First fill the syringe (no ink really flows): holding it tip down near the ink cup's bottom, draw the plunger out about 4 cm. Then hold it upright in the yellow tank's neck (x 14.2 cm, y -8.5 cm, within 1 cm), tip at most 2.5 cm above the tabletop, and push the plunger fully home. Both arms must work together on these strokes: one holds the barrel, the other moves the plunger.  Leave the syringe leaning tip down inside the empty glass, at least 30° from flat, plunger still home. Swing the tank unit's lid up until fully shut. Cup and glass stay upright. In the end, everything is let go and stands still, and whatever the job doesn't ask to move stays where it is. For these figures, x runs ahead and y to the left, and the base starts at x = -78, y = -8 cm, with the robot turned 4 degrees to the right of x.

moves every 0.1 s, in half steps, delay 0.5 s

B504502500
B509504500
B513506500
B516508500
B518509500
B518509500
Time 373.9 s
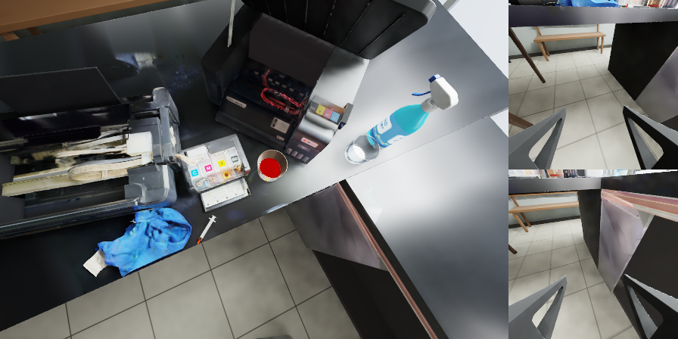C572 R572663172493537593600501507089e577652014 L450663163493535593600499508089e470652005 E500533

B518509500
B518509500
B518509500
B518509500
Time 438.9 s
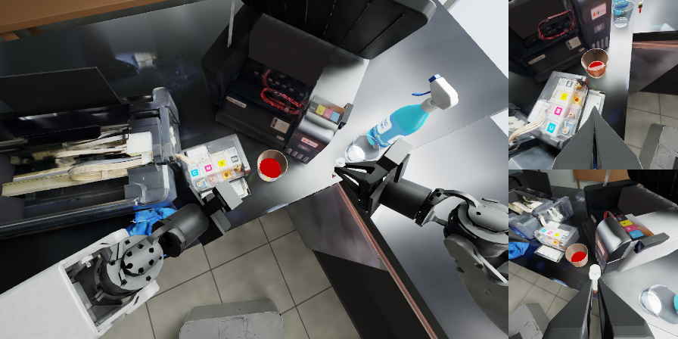C572 R553597285444560557572501569008e637574160 L490613266549570553560517422000e374571177 E500533

R553508544496500494493 L511514491500500506500e509486511
R545506541496500496493 L506504496502498504500
R543506537496502496493 L508494501
R538506533496502496493 L508494501
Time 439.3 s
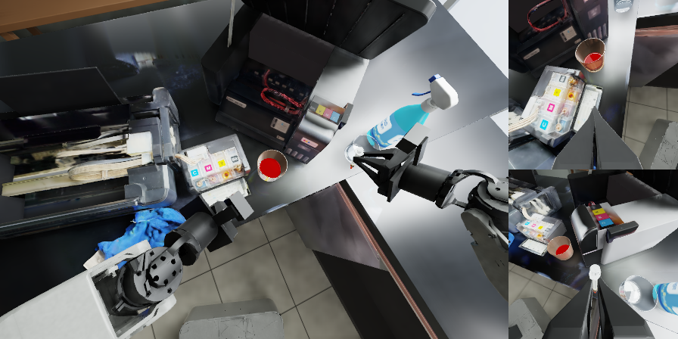C572 R564600292447564556573501568008e636572163 L492614264543572554559523423000e375569179 E500533

R530506530 L506496500
R524506524498500496493 L504498500
R521506518 L504496500
R509502511 Le502488504
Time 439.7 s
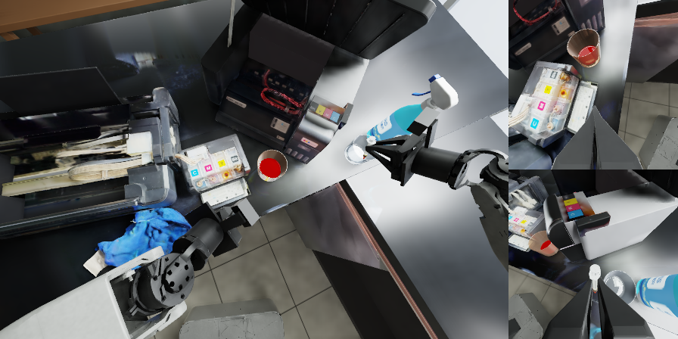C572 R572602298449567553573501568008e633572166 L493617263540574554559525423000e376568180 E500533

R507500511 Le502488504
R509504511498498498493 L502498502
R511504513 L500504500
R509502513 L500508500
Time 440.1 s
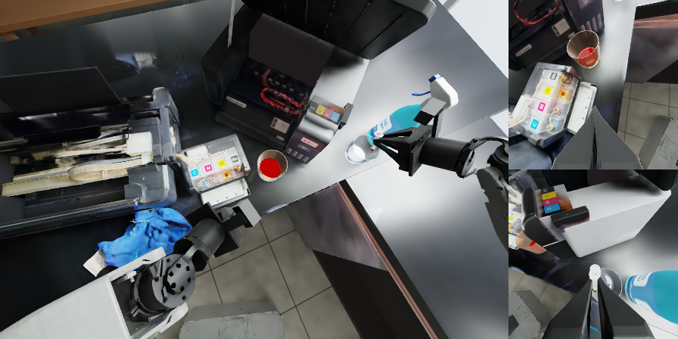C572 R578603303451570552574501568008e631571169 L493617263540574554559524423000e377568180 E500533

R509500511 L500506500
R511504509500500498493e498490506 L500504500
R506504506e500490504 L498506500
R502494506 L498506500
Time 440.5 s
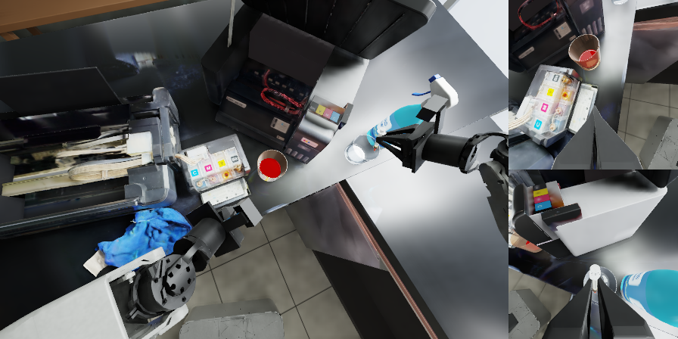C572 R580603305451571551573501568008e630570171 L493615263540573555559525423000e377566181 E500533

R498488504 L500504500
R498494502
hold
hold
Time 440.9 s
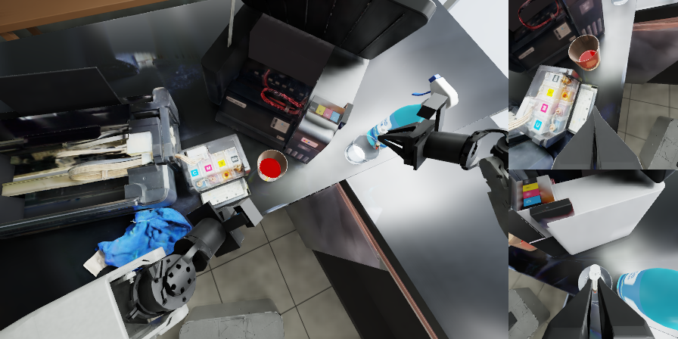C572 R582606306452572550573501568008e629569172 L493615263541573555559525423000e377566181 E500533

R500502502500504500493 L500504500
R500506502500510500493 L500504500
R500514502500520500493 L500508500
R496522500498526500493 L500512502
